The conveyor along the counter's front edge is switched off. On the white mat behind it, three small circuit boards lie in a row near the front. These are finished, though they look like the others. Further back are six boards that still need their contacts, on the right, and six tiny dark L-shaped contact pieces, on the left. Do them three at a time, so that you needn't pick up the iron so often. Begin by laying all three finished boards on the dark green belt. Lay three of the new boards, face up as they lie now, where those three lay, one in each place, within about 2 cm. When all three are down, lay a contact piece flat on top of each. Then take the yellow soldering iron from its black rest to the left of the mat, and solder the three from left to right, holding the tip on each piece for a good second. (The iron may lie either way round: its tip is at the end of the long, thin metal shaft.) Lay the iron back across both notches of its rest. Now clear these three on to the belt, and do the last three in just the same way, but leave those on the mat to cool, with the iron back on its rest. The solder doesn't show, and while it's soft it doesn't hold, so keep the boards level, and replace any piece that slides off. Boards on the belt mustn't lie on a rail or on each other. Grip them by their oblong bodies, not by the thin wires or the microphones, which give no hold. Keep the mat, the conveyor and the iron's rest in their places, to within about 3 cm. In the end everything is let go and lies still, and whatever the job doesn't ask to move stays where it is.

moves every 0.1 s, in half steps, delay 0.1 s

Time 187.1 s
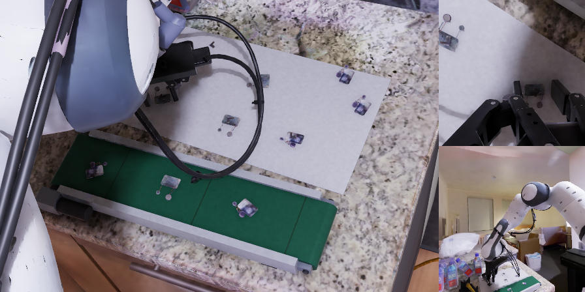C557 R449709408501600499401501490039e456569318

R496518507
R496516507
R497512508
R499506507
R500502506
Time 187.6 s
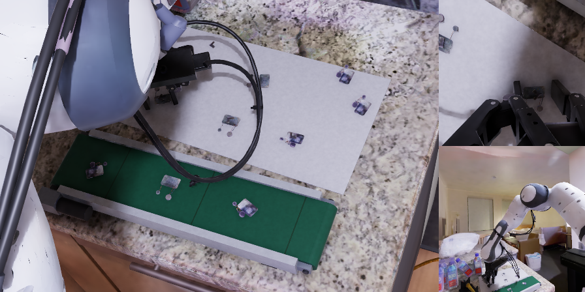C557 R448712409500600499400500491039e455570319

hold
hold
hold
hold
hold
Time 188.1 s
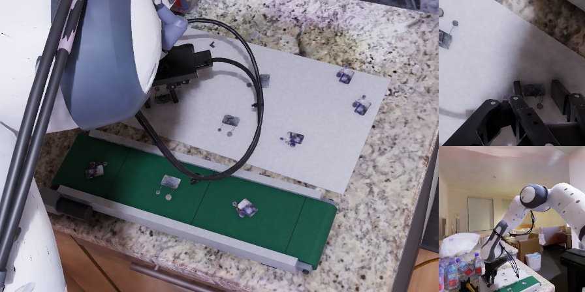C557 R448712410500600499401499490039e455571320

hold
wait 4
R500500497500500500461
R500500497500500500461
R500502497500500500465
R497502494500500500474
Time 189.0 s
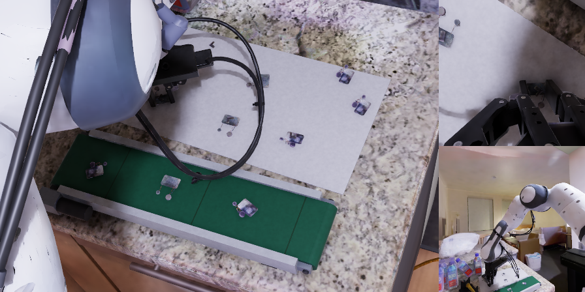C557 R449712410500600499401500490021e455570320

R497502494500500500479
R497502494500500500479
R497482494500502500479
R497462494500506500490
R493430476500518500490
R490400456500530500490
R486408426499536499490
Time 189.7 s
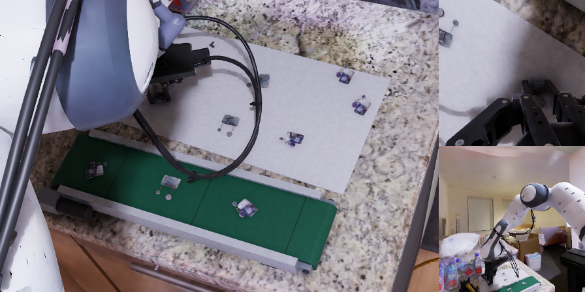C557 R448709410499600500400499493021e455568318

R485428402499538499490
R483454387497536497490
R485474383499536496490
R485482388501536496490
R486484401503534497490
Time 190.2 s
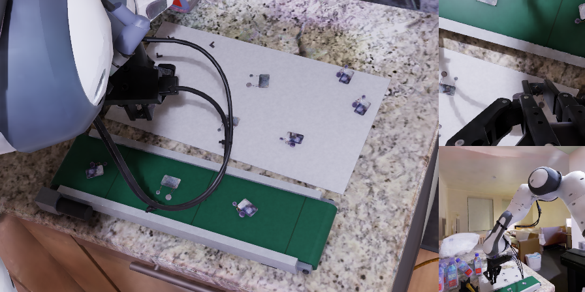C557 R443701392499600497401500515021e452557306

R488482405504532499490
R489480415504530499490
R493478428504526499490
R495482441506524497490
R495486452506520497490
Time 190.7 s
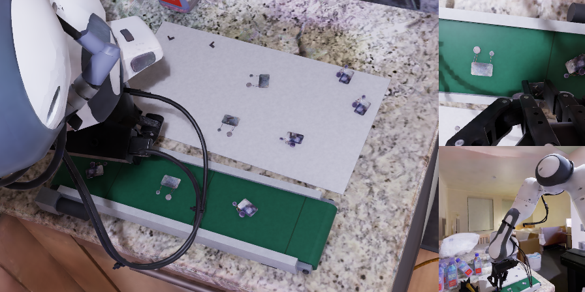C557 R441701378499600497404500528021e450552299

R496490462504518499490
R497490472504514499490
R500494483504512499490
R500498492504512499490
R500500497504510499490
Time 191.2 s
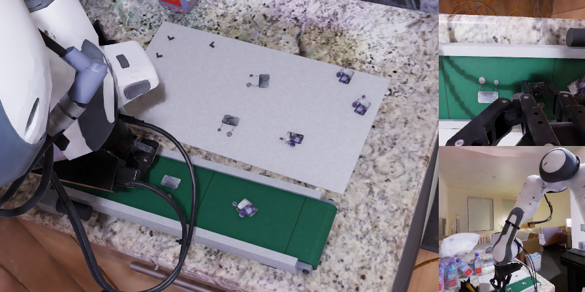C557 R440702371500600497406501535021e449550296

R500500500504508499490
R501500504504506499490
R501502507504506499490
R500502508504504499490
R500504508504504499490
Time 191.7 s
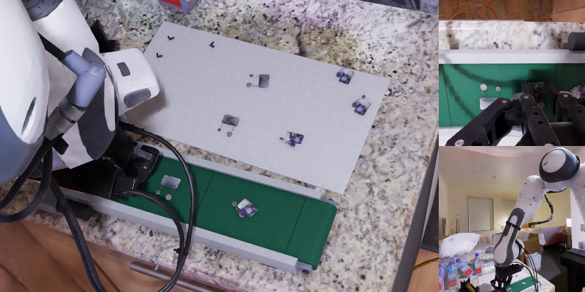C557 R440703370500600498407501537021e449550296

R500506508
R501506510
R501506510
R501502510
R501502510
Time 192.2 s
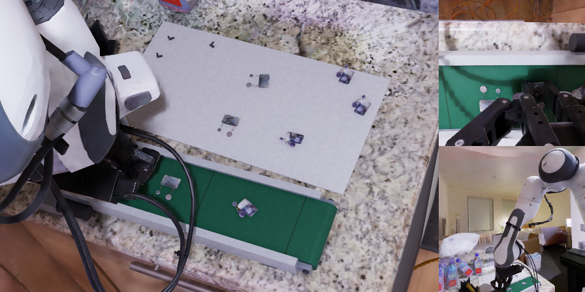C557 R440704370500600498407500537021e449550296

R500500511
R500500511
R501500510
R501500507
R503500506
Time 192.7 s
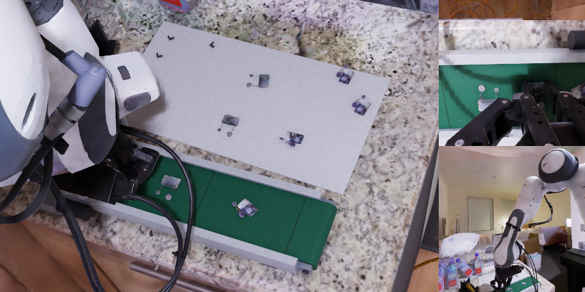C557 R440704370500600499408500539021e449550297

R501500504
hold
hold
hold
hold
hold
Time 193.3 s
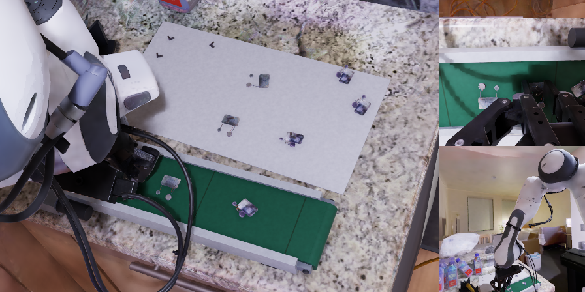C557 R440704371500600500408500539021e449550297

hold
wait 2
R501500499500500500518
R501500499500500500518
R501500499500500500518
R501500499500500500510
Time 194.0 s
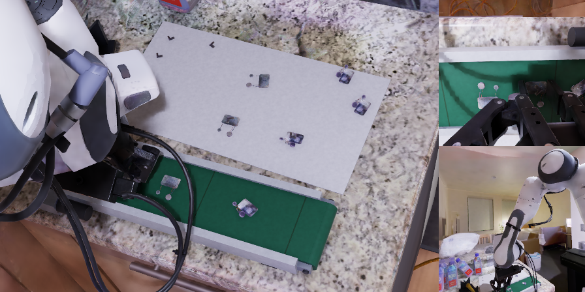C557 R440704371500600500408500539033e449550297

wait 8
R499498499
hold
R503482500
R507466504
R530460521
R554458537
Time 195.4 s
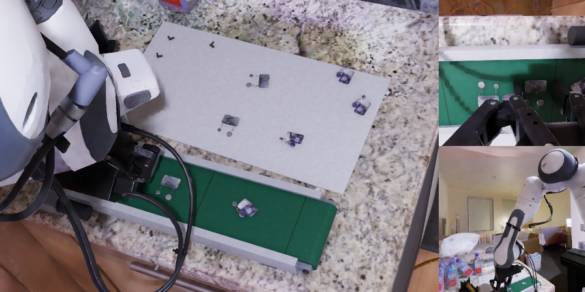C557 R440703372500600500408500539039e449550297

R561464541
R571474546
R572484550496500501500
R568492551
R568498557
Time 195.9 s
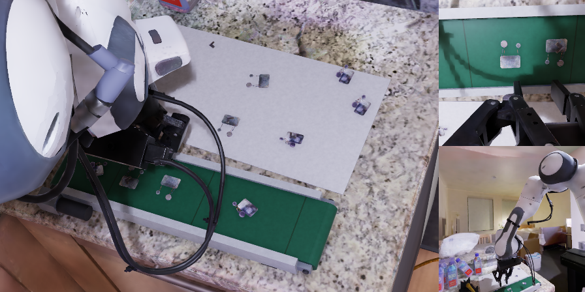C557 R453698380502600501409501541039e453550297

R569504561496498504500
R565506560496498504500
R568508563496498504500
R569508564496498504500
R555508555496498504500
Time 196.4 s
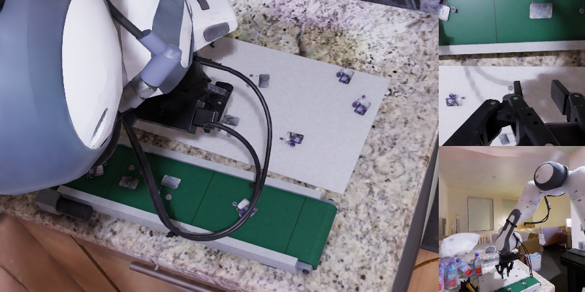C557 R467698390502600501409502541039e457554302

R544524547494498506500
R531538540494498506500
R520542531496498507500
R510544521497498506500
R503542517
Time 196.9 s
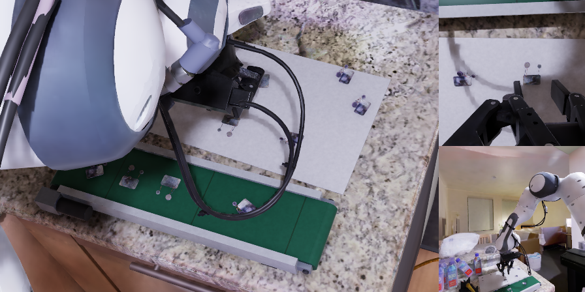C557 R475703396502600500409502541039e460559309

R499536513
R497526514
R497522514
R497520514
R497518514
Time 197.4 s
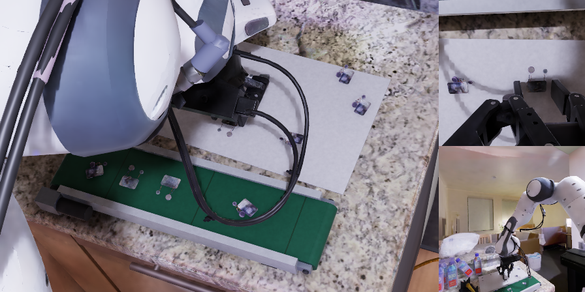C557 R475708396502600498409502541039e461562312

R497516514
R499514513
R499512513
R499510513
R499510513
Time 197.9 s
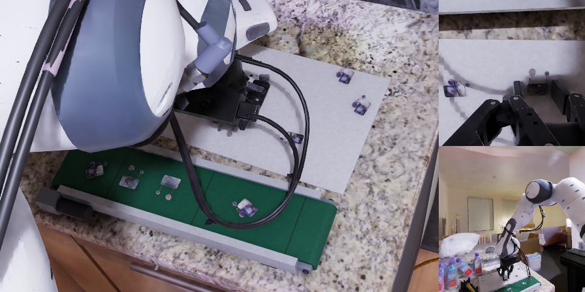C557 R475710396502600498409502541039e461564313

R497508511
R497506511
R497504511
R497502511
R497502511
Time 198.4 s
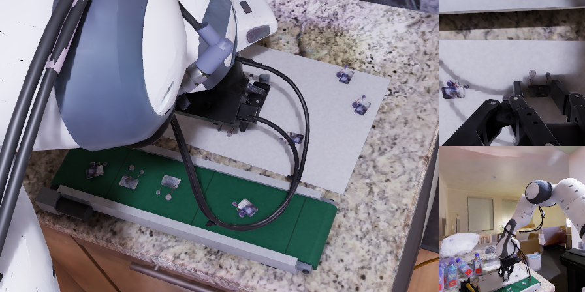C557 R475711396502600499409502541039e461564314

R499502510
R499502507
R499502504
hold
hold
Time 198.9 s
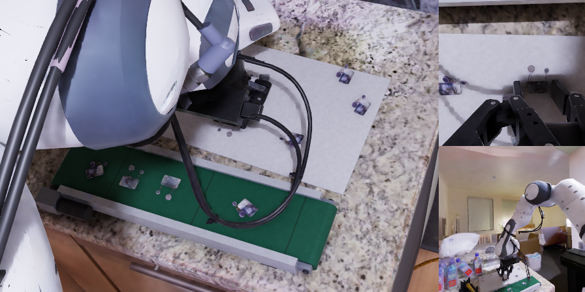C557 R475712398500600500408501540039e461565315

hold
hold
hold
hold
hold
hold
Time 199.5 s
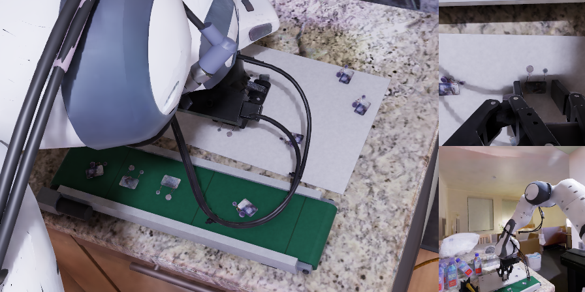C557 R475712398500600500408500540039e461565315

R500500500500502500461
R500500500500502500461
R500500500500502500465
R499502499499502499475
R497502497499500499479
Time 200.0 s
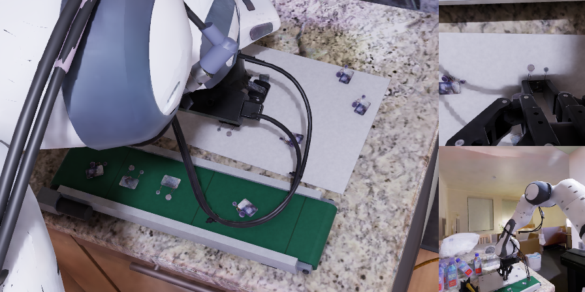C557 R475711398500600500408500540021e461564314

R497502497499500499479
R497484497499500499479
R499466496
R496434484
R494404469
R488410436
R482428405
R478452390
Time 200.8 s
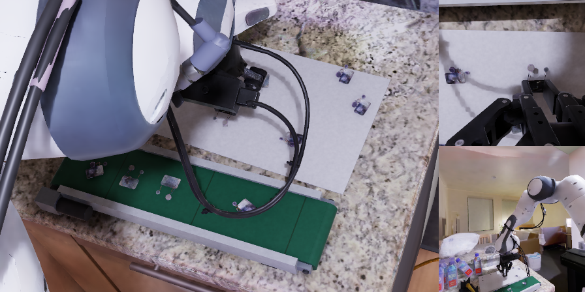C557 R474703397500600501408500540021e461560310

R476470380496500501490
R476478383
R481482401
R482482408503498500490
R485482416
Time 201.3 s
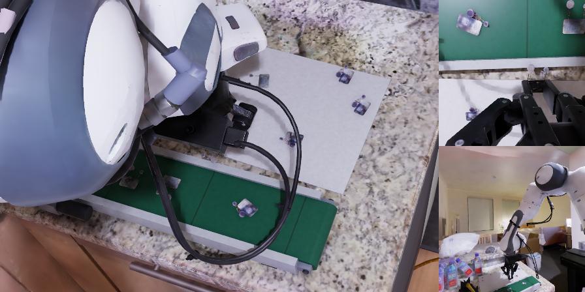C557 R471701380500600498408500540021e459552300

R486482429
R488486436
R490488448
R492492455
R493492465
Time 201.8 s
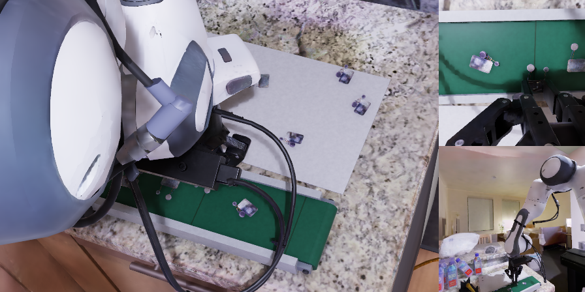C557 R468701369500600498408500539021e458549294

R496496473
R497498480
R497498486
R497498489
R497500492
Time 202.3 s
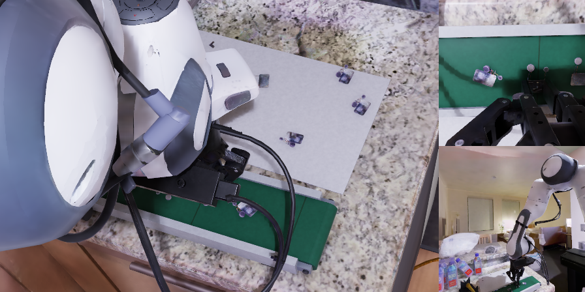C557 R468703366500600499408500539021e457549293

R499500493
R499502496
R499504496
R499506496
R499506496
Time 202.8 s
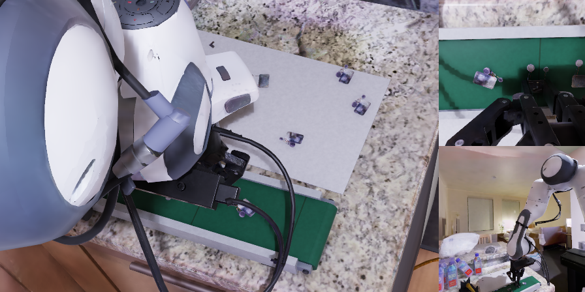C557 R468703365500600499408500539021e457549293

R499506496
R499502496
hold
hold
hold
hold
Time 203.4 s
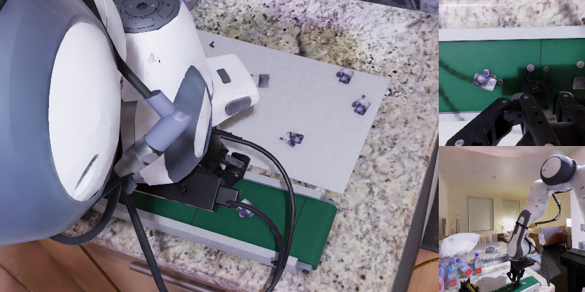C557 R468704365500600499408500539021e458549294

hold
hold
hold
hold
hold
R500496500500500500518
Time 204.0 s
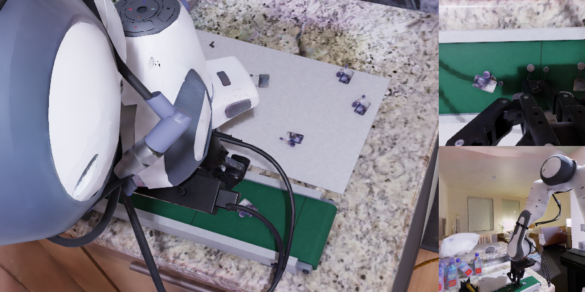C557 R468704365500600499408500539021e458549294

R500496500500500500518
R500496500500500500518
R500496500500500500510
hold
hold
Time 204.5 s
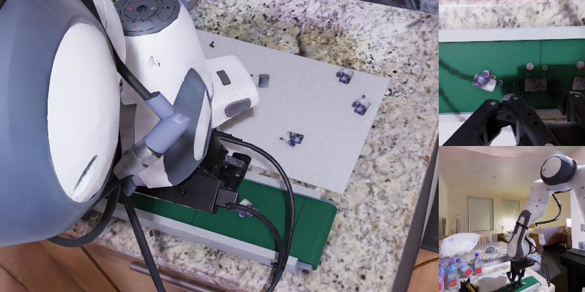C557 R468704365500600500408500539039e458549293

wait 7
R506482503
R510466507
R532462524
R556466540
R571476548
R583490555
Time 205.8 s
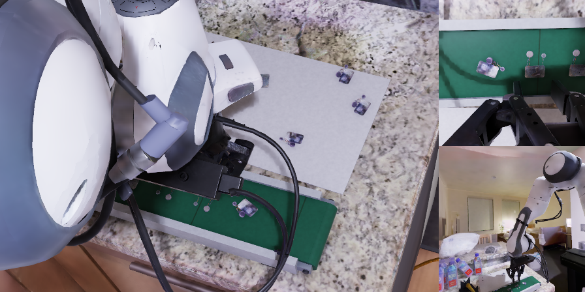C557 R472698369500600501408499539039e458548291

R587502560
R587512565
R589520570
R589524572496502499500
R583526567
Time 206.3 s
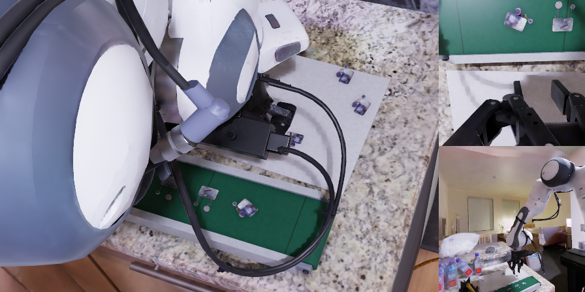C557 R485695378500600501408499539039e462550295

R575542561
R566554553
R555558541
R541564530
R530562521
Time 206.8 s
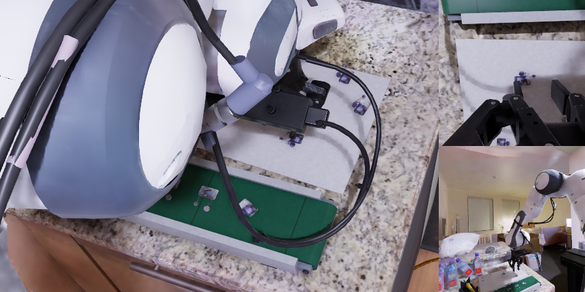C557 R494700386500600501408500540039e466555302

R523558517
R521550516
R521544516
R521540516
R520540514
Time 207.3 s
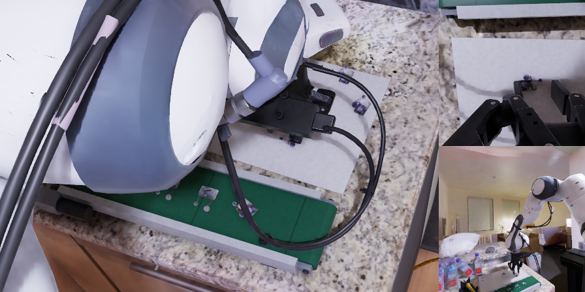C557 R495706386500600499408500540039e468559307

R520536514
R520534514
R520532514
R518530513
R518528513
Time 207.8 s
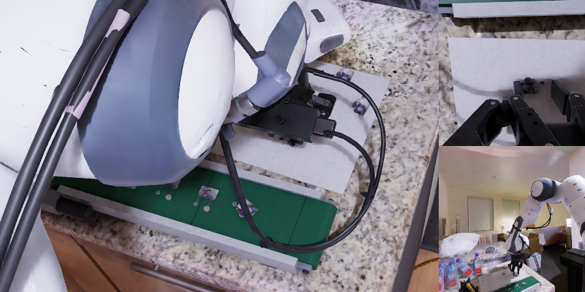C557 R495708386500600499408500540039e468560308

R518528513
R518526513
R518524513
R518522513
R518522513
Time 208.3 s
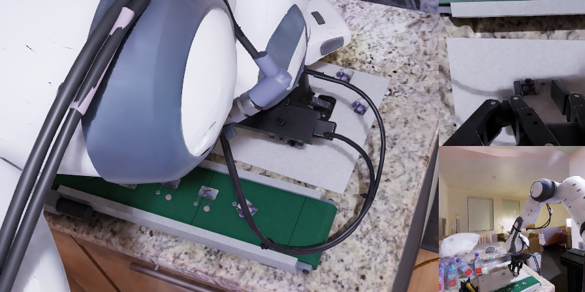C557 R495709387500600499408500540039e469561309

R516520510
R513516507
R507510504
hold
hold
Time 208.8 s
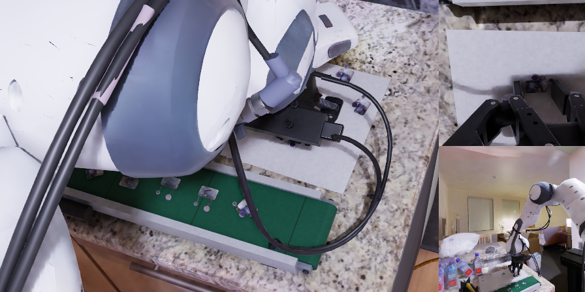C557 R497712388500600500408500540039e470563311

R500500500
hold
hold
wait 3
R499500496500500500461
R499502496500500500461
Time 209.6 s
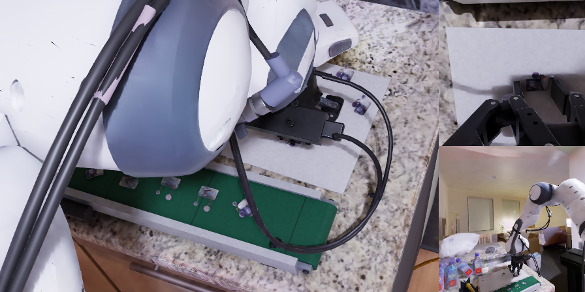C557 R498712388500600500408500540037e470563311

R499502496500500500465
R497500494499500501475
R496500493499500501479
R496500493499500501479
R496482493499498501479
R497462494499496501490
R496430479499488501490
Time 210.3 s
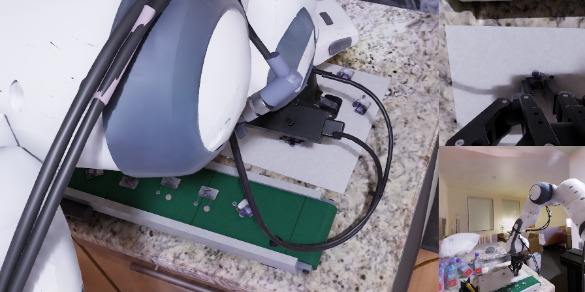C557 R498711389500600500408500539021e469562310

R494398463499480501490
R488404431497476500490
R481422401496474501490
R474448385496476501490
R472466375496476501490
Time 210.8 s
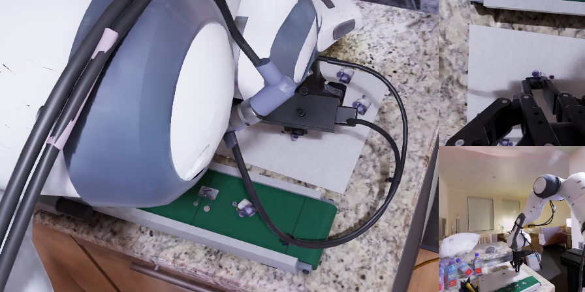C557 R498701382500600500404500527021e468556302

R474474377497474500490
R478476395500478500490
R479478402501480499490
R481478412501480499490
R482478425501484499490
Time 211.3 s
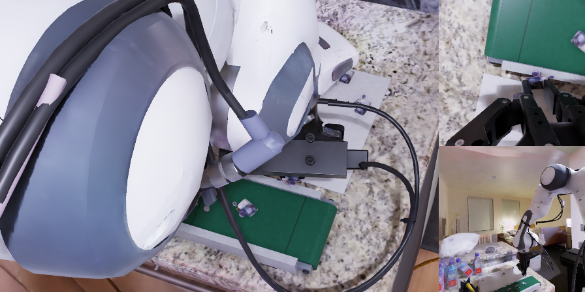C557 R496701365499600498401499515021e467550293

R483482435501486499490
R485484445503486497490
R486488452503488497490
R489488460503490497490
R490492470501492499490
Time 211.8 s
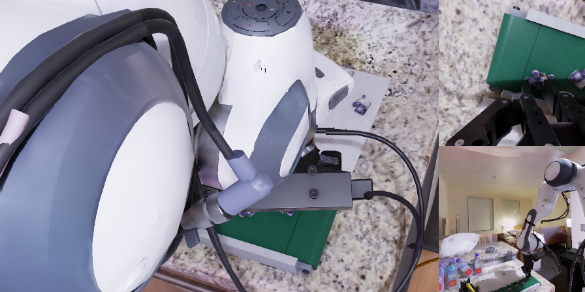C557 R494702356499600498400499508021e466548289

R493494479501494499490
R494496483
R494496489
R494498489
R494498491
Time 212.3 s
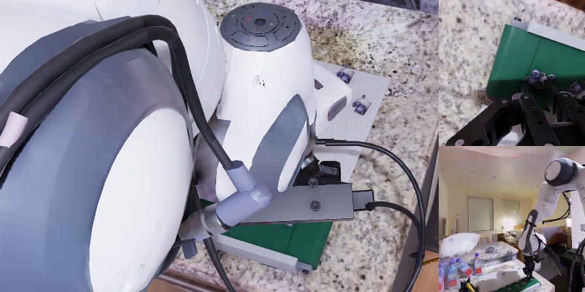C557 R494703354499600498400499506021e466547289

R496500493
R496502493
R494502494
R496502496
R496502496
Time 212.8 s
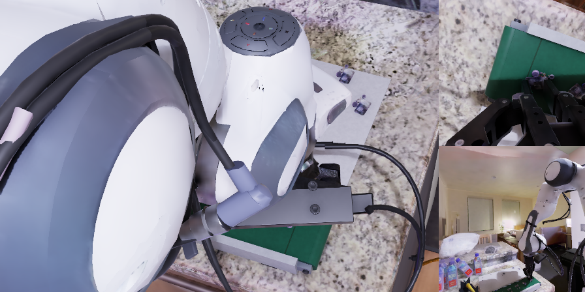C557 R494703354499600498400499506021e466548289

R496500496
R496498496
R496496496
R496496496
R496496496
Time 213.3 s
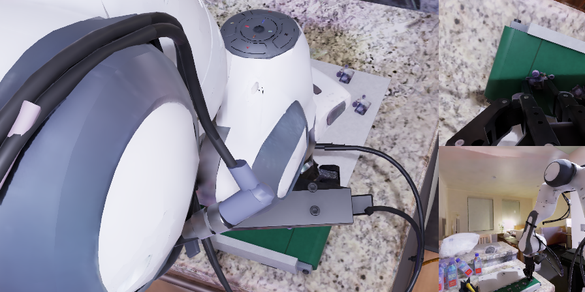C557 R493704354499600499400499505021e466548290

R497496494
R499494496
R500494497
R499492499
R499492499
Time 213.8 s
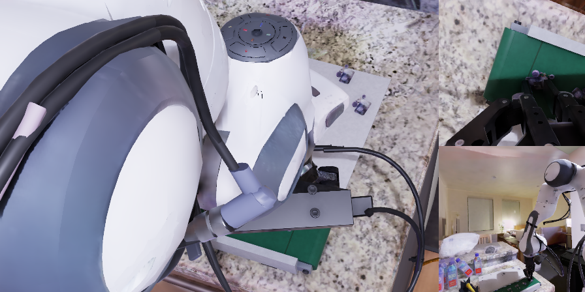C557 R493704354500600499400500504021e466548289

R499494499
R499496499
hold
hold
hold
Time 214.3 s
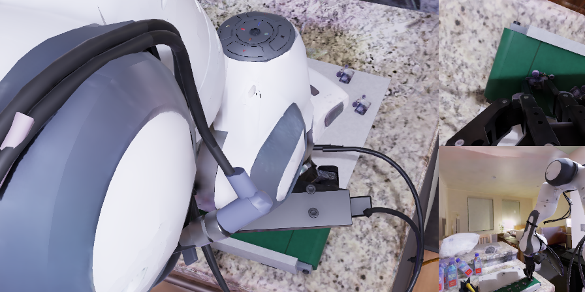C557 R493703353500600499400500505021e466547288

hold
R500500500500500500518
R500500500500500500518
R500500500500500500518
R500500500500500500510
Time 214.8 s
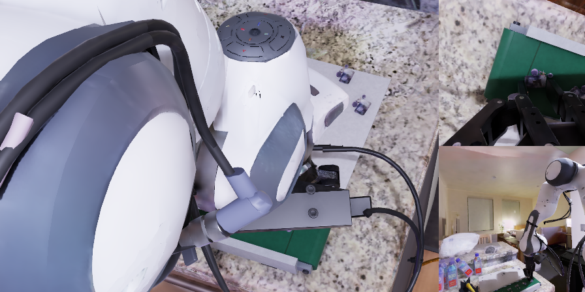C557 R493703353500600499400500505038e466547288

R504482507500494500500
R508464514500486500500
R524462538500474500500
R542466560499462501500
R544480558499464501500
